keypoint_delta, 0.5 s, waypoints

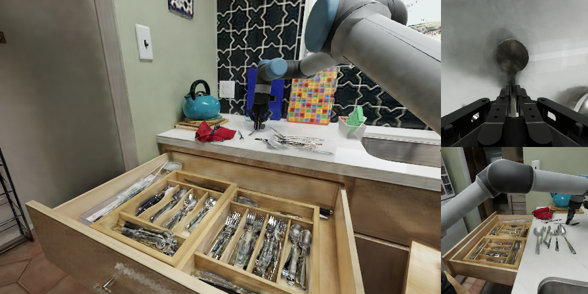R 181 232 960, -11 98 -18, 82 -1 -57, 6. Camera 261, 0 33 94, 100 0 0

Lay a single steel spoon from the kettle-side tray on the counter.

R500502499467500523533500478
